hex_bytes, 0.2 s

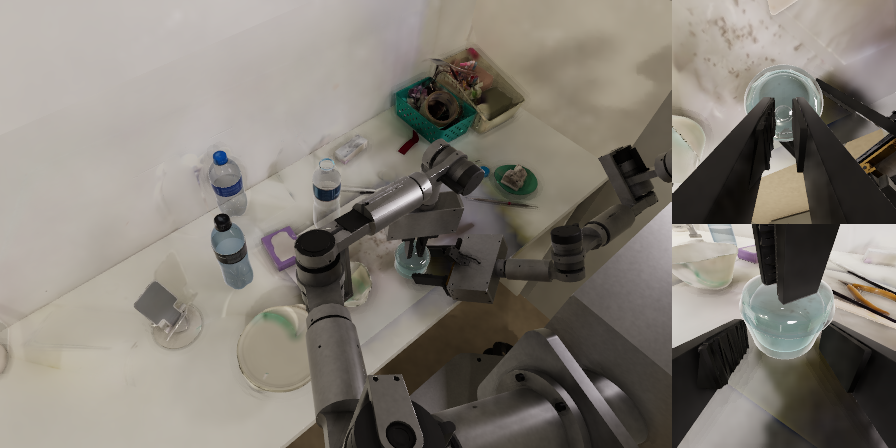R 196 925 552, -79 50 35, 40 -1 92, 67. L 168 886 567, 0 100 0, 99 0 14, 15. Camera 952, 0 81 58, 100 0 0

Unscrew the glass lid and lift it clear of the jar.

800800800800800800A508017F87DC800800800FFF
